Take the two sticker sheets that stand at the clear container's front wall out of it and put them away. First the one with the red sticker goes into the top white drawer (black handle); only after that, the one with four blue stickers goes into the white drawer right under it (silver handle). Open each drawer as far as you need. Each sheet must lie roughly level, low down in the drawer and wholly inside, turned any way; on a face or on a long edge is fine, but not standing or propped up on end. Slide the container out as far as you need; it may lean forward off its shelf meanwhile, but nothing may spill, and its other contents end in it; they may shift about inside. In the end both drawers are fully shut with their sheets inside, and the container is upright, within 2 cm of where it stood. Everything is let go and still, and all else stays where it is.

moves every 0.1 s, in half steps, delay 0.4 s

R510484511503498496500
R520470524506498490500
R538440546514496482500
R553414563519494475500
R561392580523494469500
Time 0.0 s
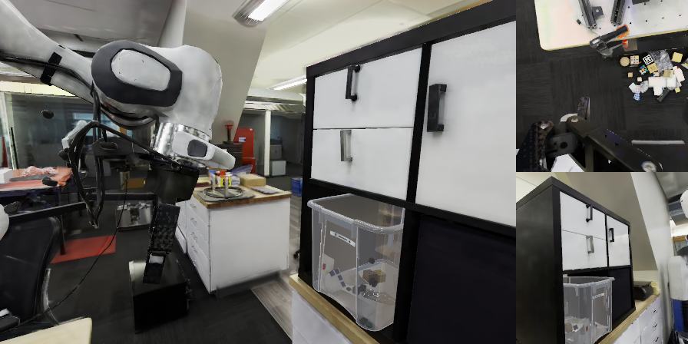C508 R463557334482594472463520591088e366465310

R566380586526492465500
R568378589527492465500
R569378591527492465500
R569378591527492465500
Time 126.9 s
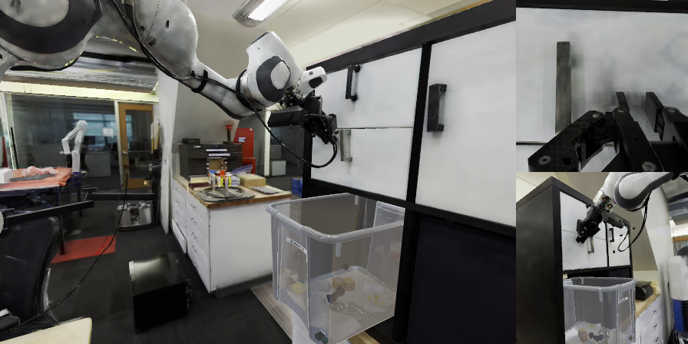C508 R559508438563569536450500587024e427466341

hold
R485486492
R472470484
R449462467492494497533
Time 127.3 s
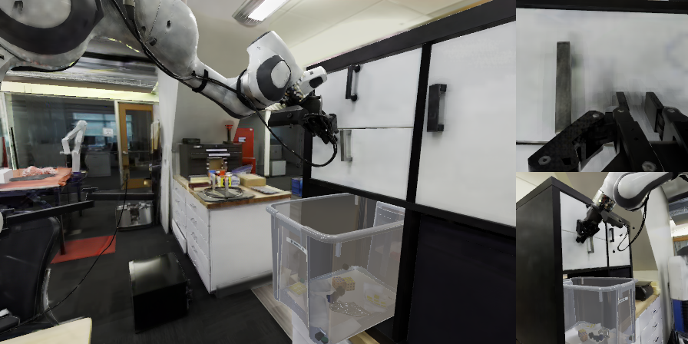C508 R559508438563569536450501587024e427466341

R426460452483490497533
R423474451483490497530
R422500449473484495521
R426528449465478492511
R430546447455474490500
R434554445453472490500
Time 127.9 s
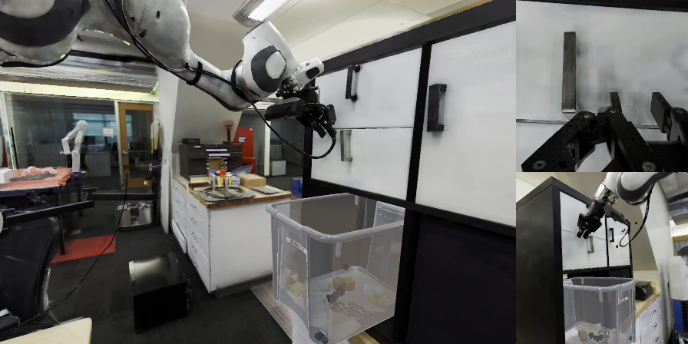C508 R555502436563569535448504585040e423465339

R433552444452472488500
R433548444451472486500
R433546444448472485500
R433544444448470485500
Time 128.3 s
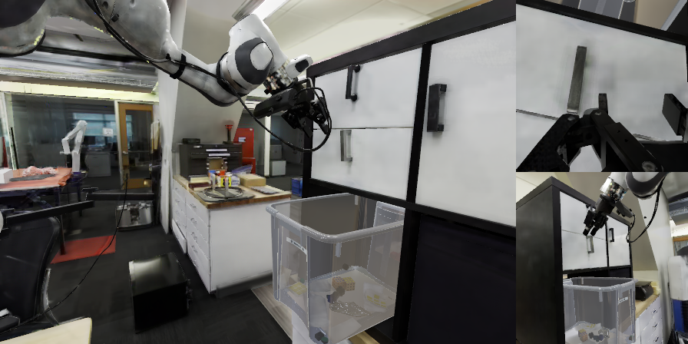C508 R547504430562572531440519577057e416462336

R434542445449470487500
R435542445451470486500
R435542445451470486500
R435544445450470484500
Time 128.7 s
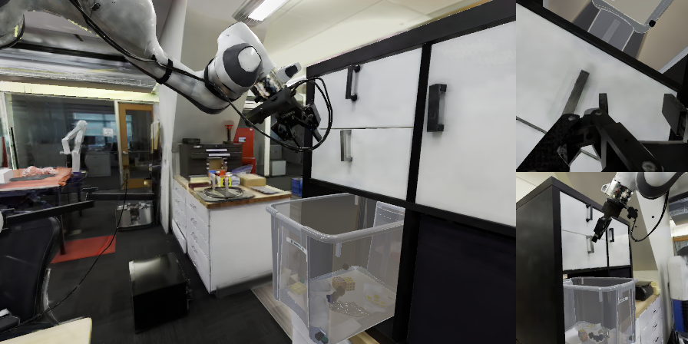C508 R540511425562575522431539561056e410460333

R434544445450470484500
R434544445450470484500
R433548444451470486500
R433552444451470486500
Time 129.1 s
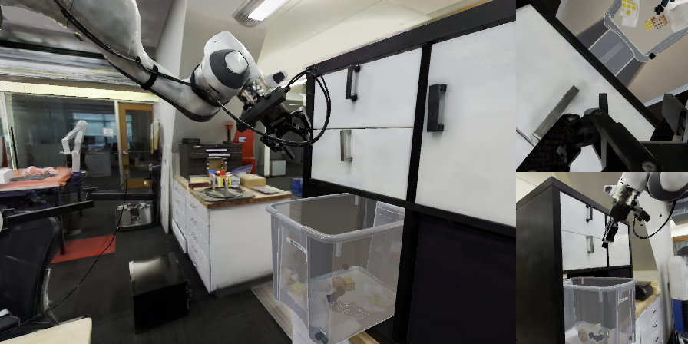C508 R533516419564575514426555539056e405459331

R436566446453472485500
R439578452454474487500
R448570461463478489500
R458572467469480491500
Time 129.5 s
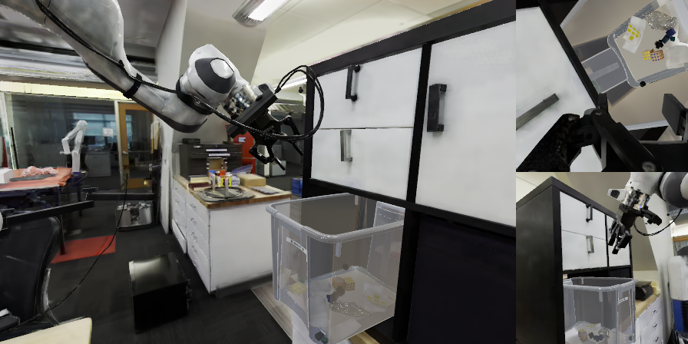C508 R527523413567574506426566513056e399458328

R466568472475482490500
R473566475480484490500
R475560481485486492500
R478550486490490494500
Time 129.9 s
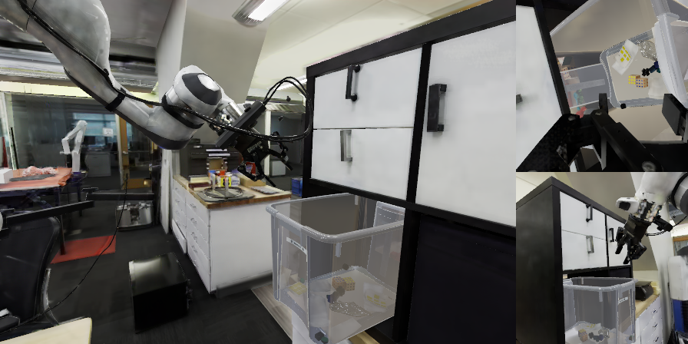C508 R520533408570571499429570490056e395458327

R480542492495492494500
R483538497497492495500
R484536499500494496500
R485536501501494497500
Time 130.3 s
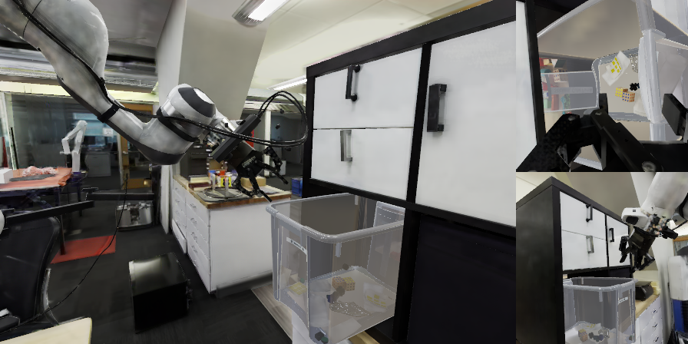C508 R517541404573569495433570475056e394458327

R487536500501494497500
R487536502501494497500
R487536502501494497500
R488532503
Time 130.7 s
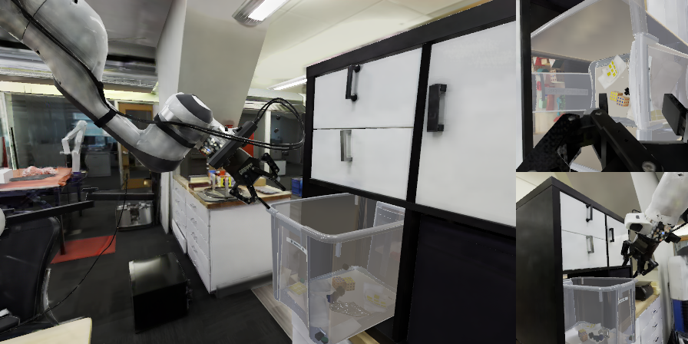C508 R516545403574567494434570471056e394458327

R489526505
R489522505
R489518505
R489518505504496500500
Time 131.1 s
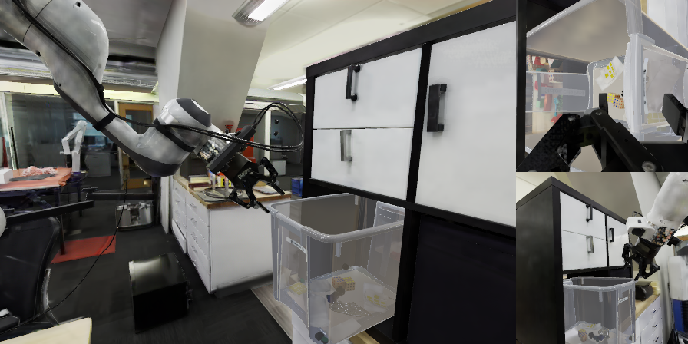C508 R515547402575566493436570468056e394458328

R489518505504496500500
R490516503
R494510501
R497504499
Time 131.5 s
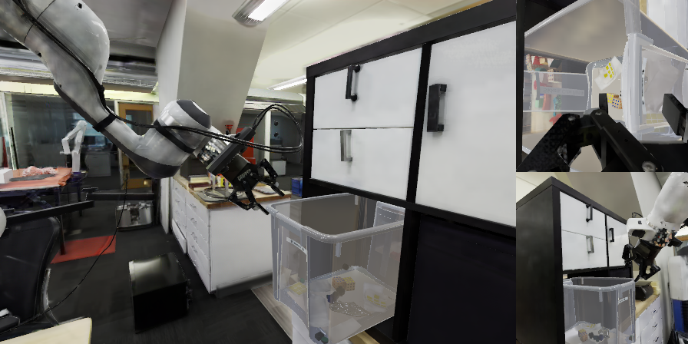C508 R515548402575566493436570468056e394458328

hold
hold
hold
hold
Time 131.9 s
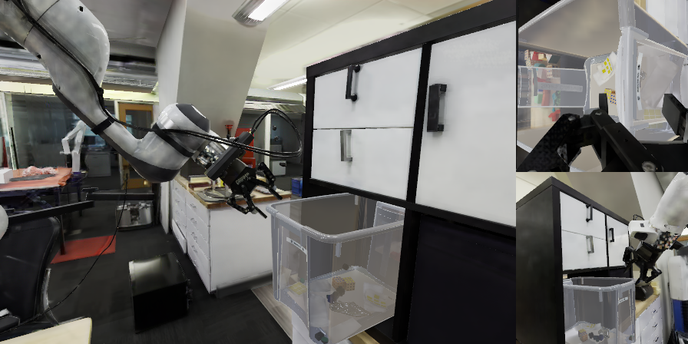C508 R514550403575566496436570468056e394458328

hold
hold
hold
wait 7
R515514499
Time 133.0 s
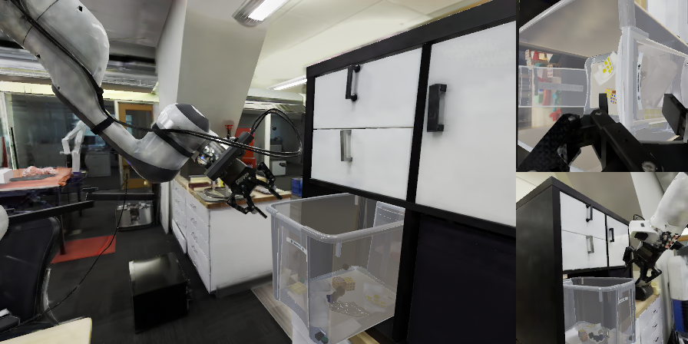C508 R514550403575566496436570468056e394458328

R530526499
R546542498
R555552503
R555552509
R553548514
R541534516
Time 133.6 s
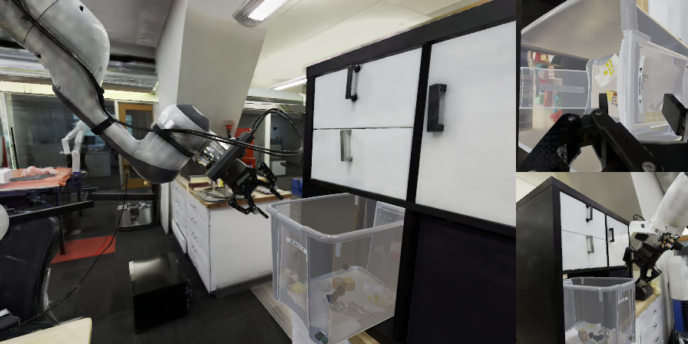C508 R515551401576565495437571467056e395458329

R535528517
R532524516
R531522514
R530524512
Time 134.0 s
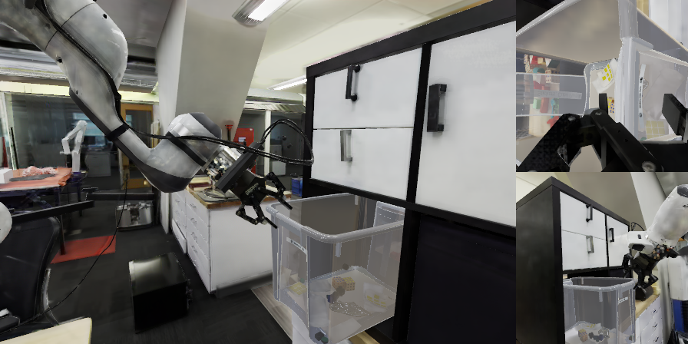C508 R521557400576565495437570467056e401459331

R530524512
R530524512
R528524513
R524520513
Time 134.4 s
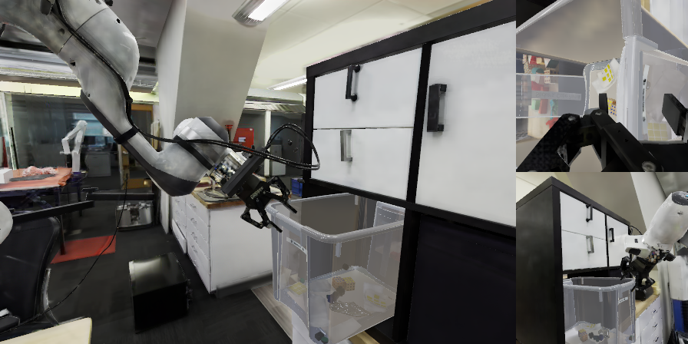C508 R524559400576565495437570467056e406459332

R520516513
R517512512
R514510511
R511510510
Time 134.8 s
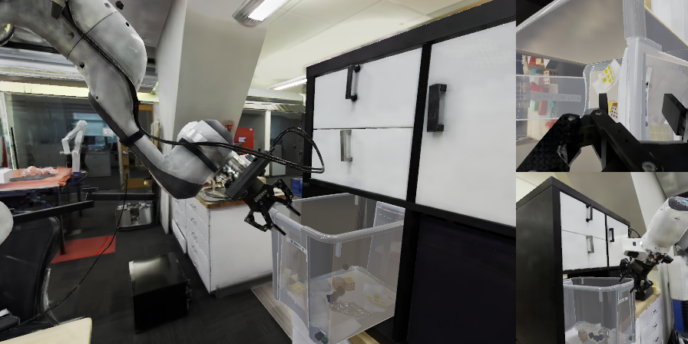C508 R526561400576565495437570467056e408460333

R508508507
R504506505
hold
hold
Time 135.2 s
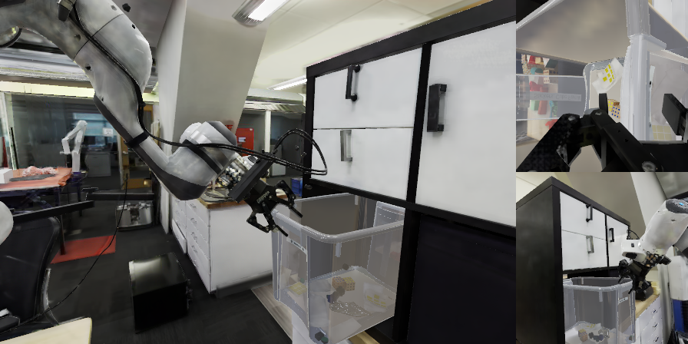C508 R528562401575566495437570467056e410460333

R497496499
R497496499
R497496499
R497498499
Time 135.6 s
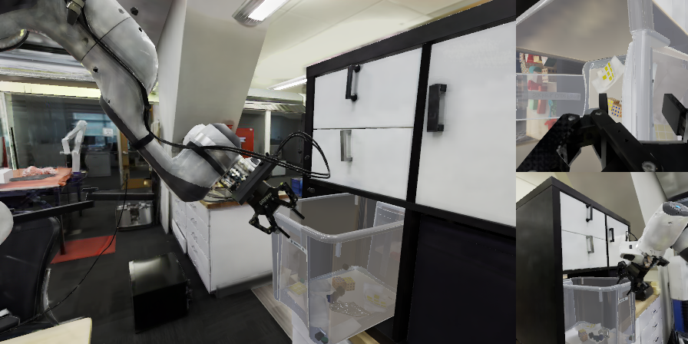C508 R529563402575566496436570468056e412460334

R496498497
R496498497
R496498497
R496498497
R496498497
R496498497
R496498497
R496498497
R496498497
R496498497
R496500497
R496502497
R498502496500502500460
R499502498500502500460
R499500498500502500460
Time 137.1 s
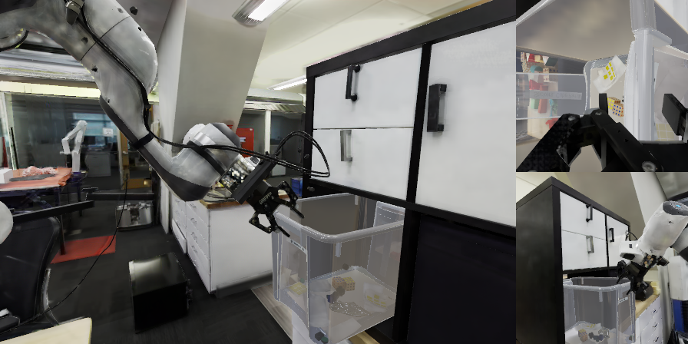C508 R529562402575566496436570468056e412460334

R500500500500500500460
R500500500500500500466
R500500500500500500476
R499504498500500500480
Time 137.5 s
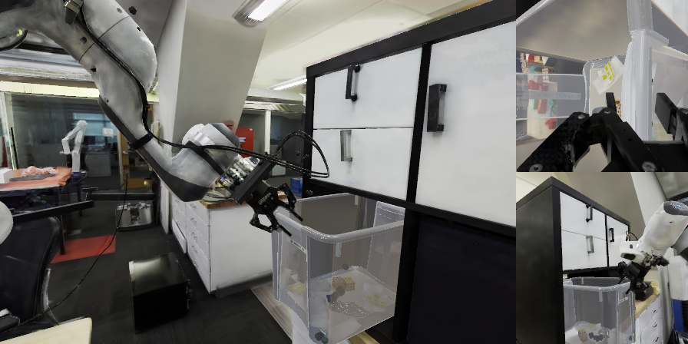C508 R528563402575566496436570468039e412460334

R502504499498500501480
R502504499498500501480
hold
hold
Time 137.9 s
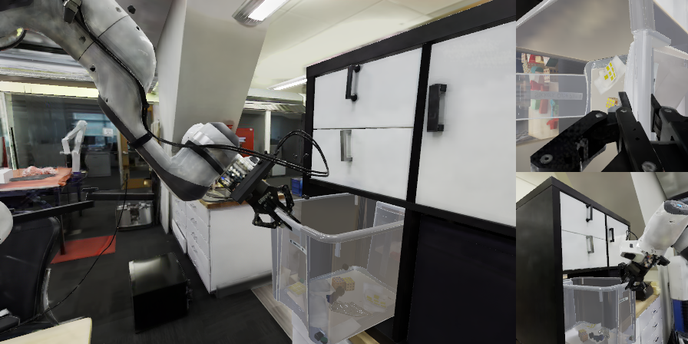C508 R528562402575566496436571469020e412460334

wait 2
R507504501
R515506504
R527506509
R540508514
R557508521
R573510527
R587510533
R598510537498496501490
R607510542
R610512544498494501490
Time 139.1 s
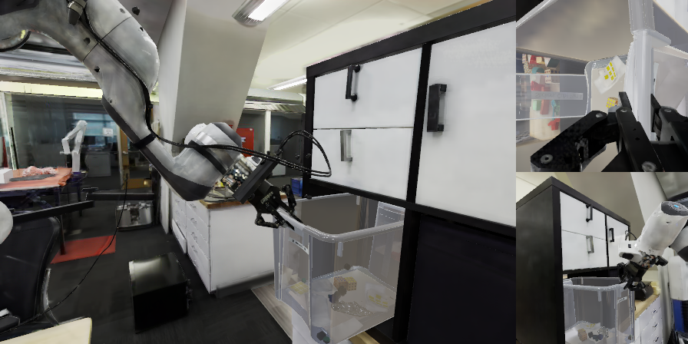C508 R531562403575566496436571469020e414461334

R611512546496494502490
R607512546496494502490
R583514538496494502490
R572514534
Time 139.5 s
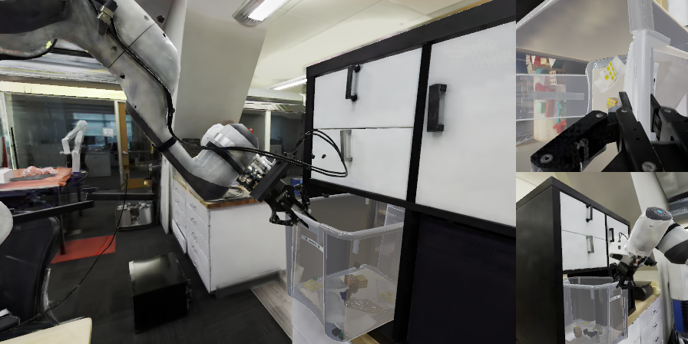C508 R541562406575566496437571470019e422463336

R564512531
R555510527
R552510526
R549510523
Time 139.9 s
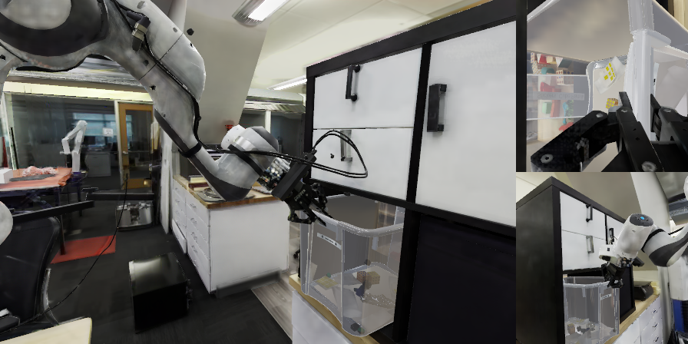C508 R553562410576565497437571469019e431468339

R544510521
R536510518
R533510517
R532510516
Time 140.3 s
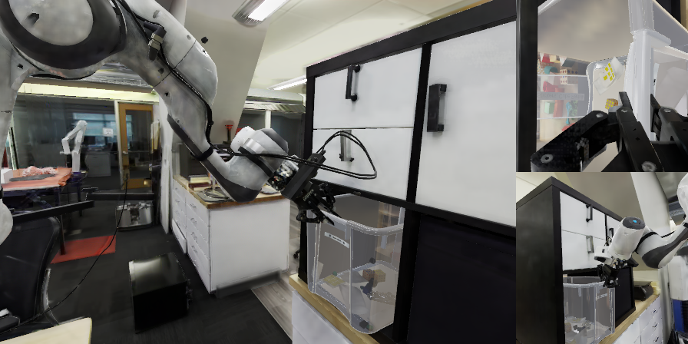C508 R558562412576565497438572468019e436470340

R529510515
R519512511
R508512507
R505510506
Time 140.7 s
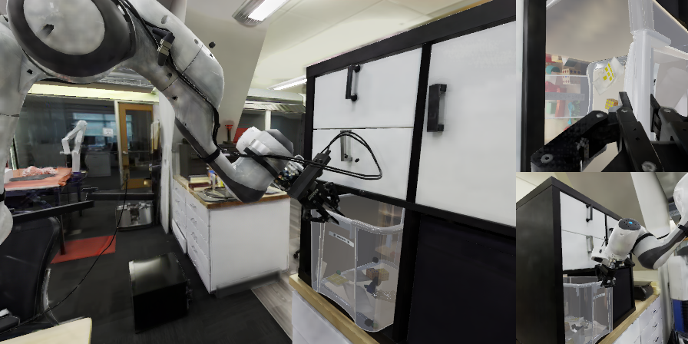C508 R562562413576565497438572468019e438472341

R505510506
R505510506
R505510506
R505510506
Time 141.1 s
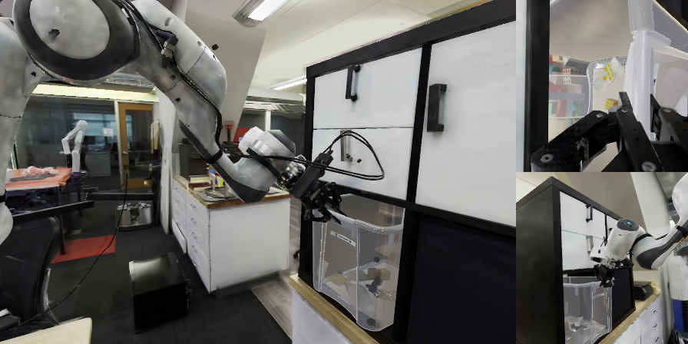C508 R563562414576565497438572468019e439473341

R505510506
R505512506
R503512505
R502512504
R502510504
R499510503
R499510503
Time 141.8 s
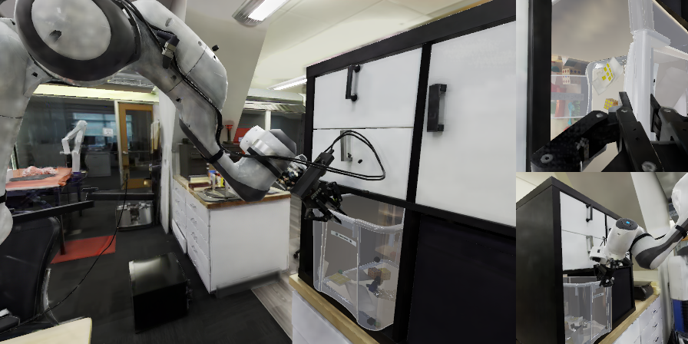C508 R563562414576565497438571467019e440473341

R499510503499498503540
R499510503499498503540
R499510503499498503540
R502502504502500499534
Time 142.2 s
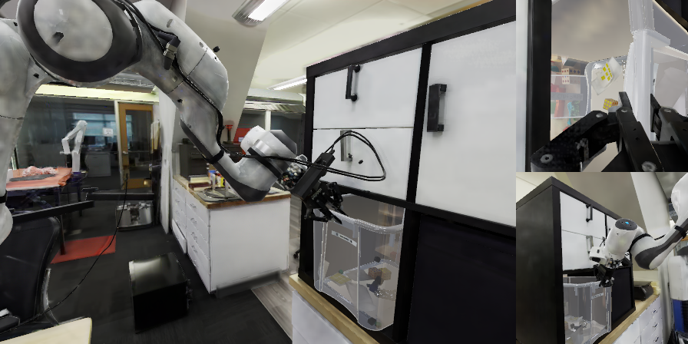C508 R564562414576565497437571467019e440473342

R502492504504502498524
R504482503505502496515
R504480503505502496506
R503484501
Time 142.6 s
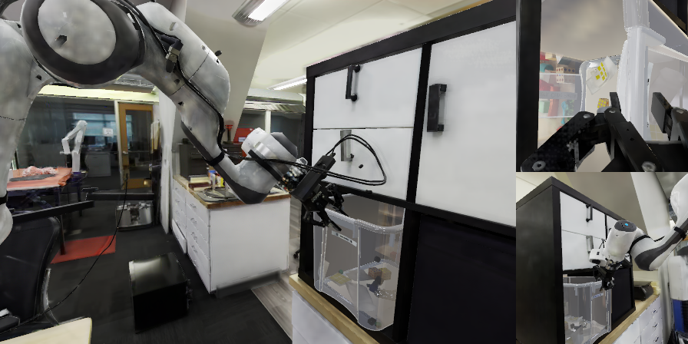C508 R563565414574567497436569465041e441474342

R499488498
R498492496
R496496495
R496496495
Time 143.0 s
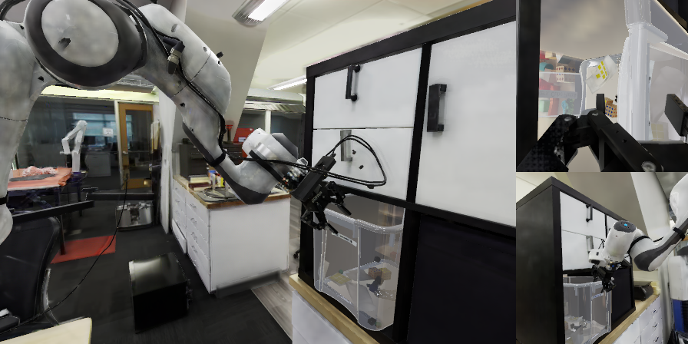C508 R564564415574567497437569465061e441474342

R496496495
R496498495
R480486496
R464476495
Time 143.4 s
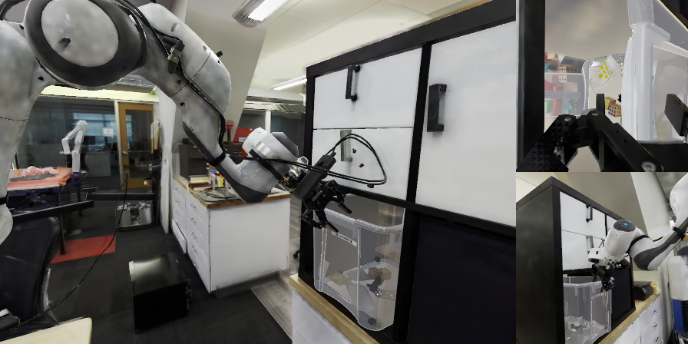C508 R564564415575566497437570467061e441474342

R438452496
R415434494
R401424492
R394422487
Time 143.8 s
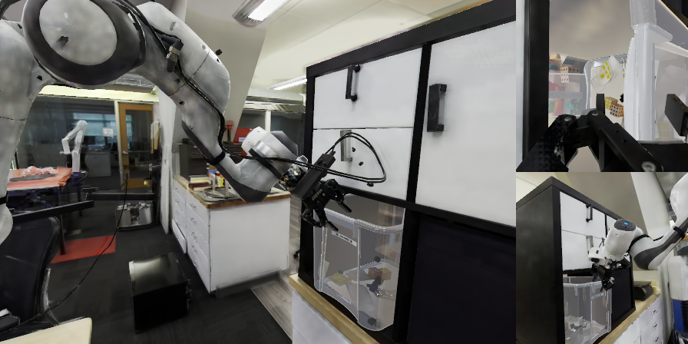C508 R564562415575566498437571467061e440473342

R407436483
R424452481493500503500
R451476481494500505500
R471494485494500505500
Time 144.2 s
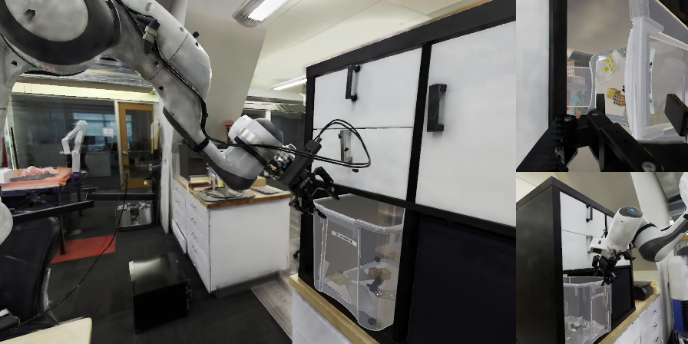C508 R554553418576565499438572468061e432468340

R485504487495500507500
R492508493496500506500
R494506496496498506500
R496504495495498504500
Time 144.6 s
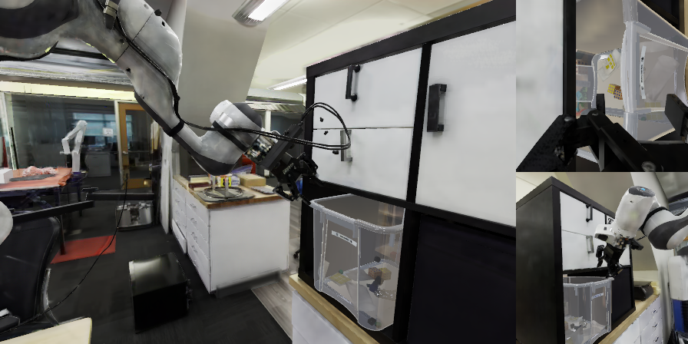C508 R544544417577564499439573468061e421463337

R496502497
hold
hold
hold
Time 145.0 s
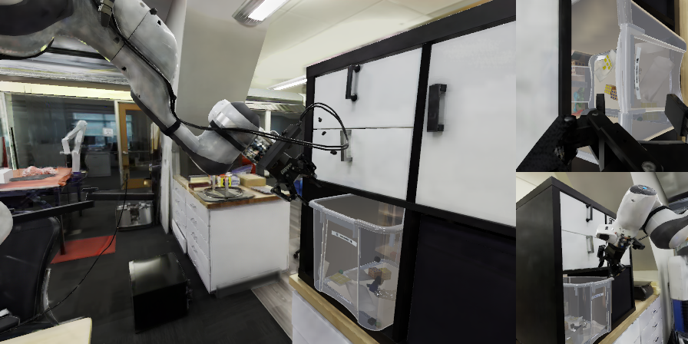C508 R543545416576565498438572468061e420463337

hold
hold
hold
hold
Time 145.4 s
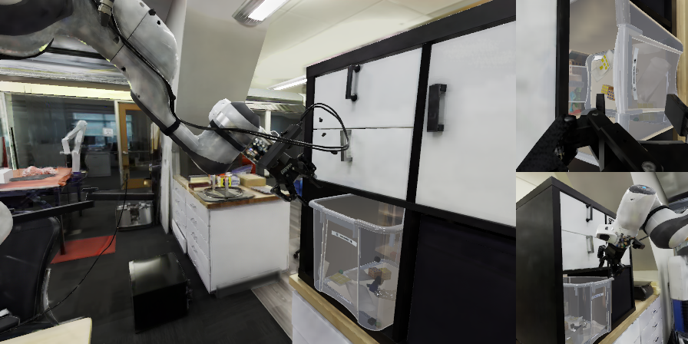C508 R543545415575566498437570466061e420463337

hold
hold
hold
hold
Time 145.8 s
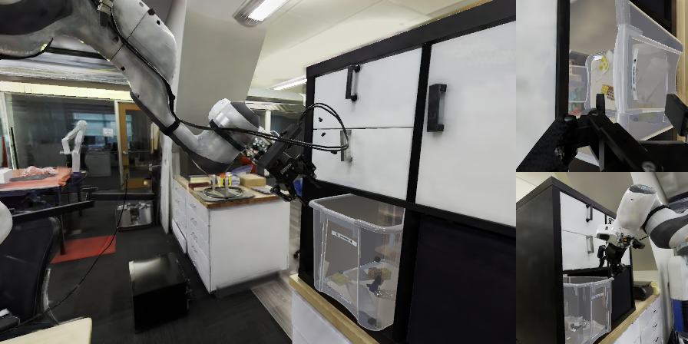C508 R543545415575566498437570466061e419463337

hold
hold
hold
hold
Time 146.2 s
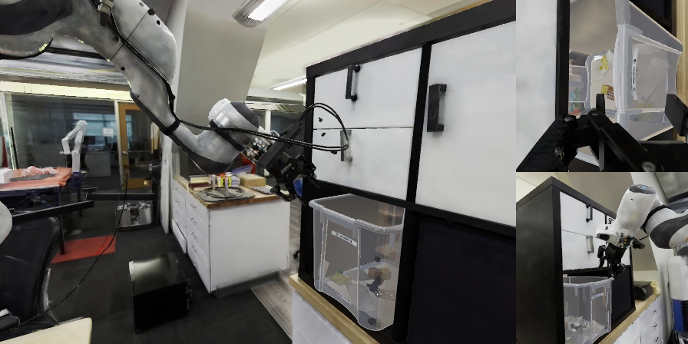C508 R543545415575566498437570466061e419463337

hold
hold
hold
hold
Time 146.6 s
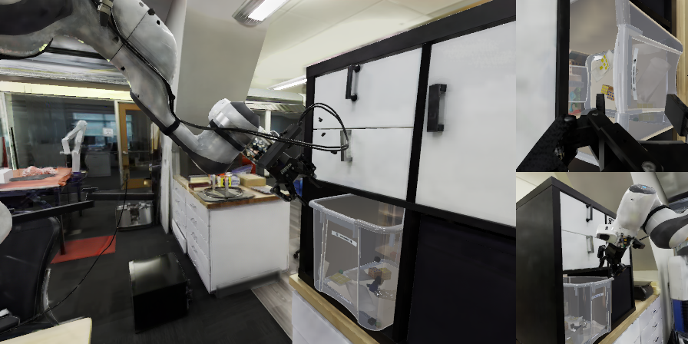C508 R543545415575566498437570466061e419463337

done
